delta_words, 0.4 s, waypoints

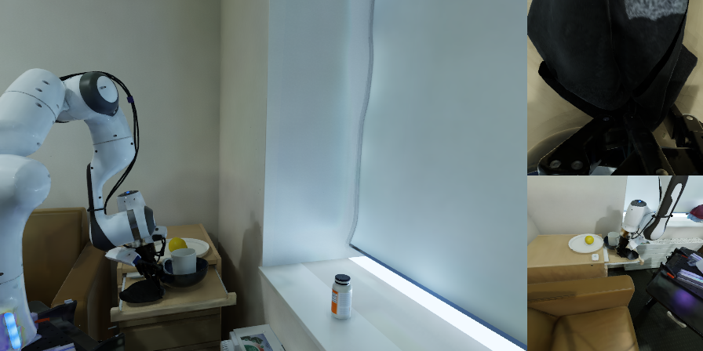R -386 536 1175, 14 97 19, -81 0 58, 26. Camera 553, 0 13 99, 100 0 0

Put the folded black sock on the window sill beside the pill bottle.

R left 4 up 3 near 2 tipaway 0 close 26
